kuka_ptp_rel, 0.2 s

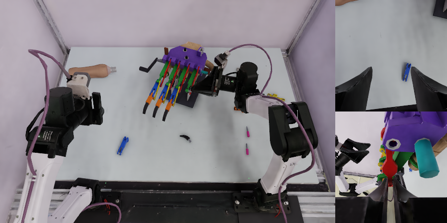R joints 11 106 58 43 -67 68, 369 -63 212, 21 98 -3, 29 -10 -95, 6. L joints -5 47 62 -49 0 0, 241 284 268, 83 -9 -55, -10 -99 1, 62. Camera -174 18 958, 51 2 -86, 2 -100 -1

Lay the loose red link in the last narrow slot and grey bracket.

R: PTP_REL {A1 0.06, A2 -0.13, A3 -0.52, A4 -0.24, A5 0.77, A6 -1.35}
R: GRIP(0.0)
L: GRIP(62.6)
